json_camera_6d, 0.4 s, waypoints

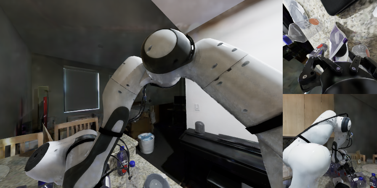R -208 440 450, 26 77 58, -80 51 -32, 88. Camera 535, -2 -100 1
{"arm": {"position": [-0.208, 0.440, 0.450], "rotation": [0.545, 0.383, -0.746, -0.798, 0.510, -0.321], "gripper": 0.088}}

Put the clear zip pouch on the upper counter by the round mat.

{"arm": {"position": [-0.207, 0.443, 0.449], "rotation": [0.540, 0.377, -0.753, -0.807, 0.485, -0.336], "gripper": 0.045}}
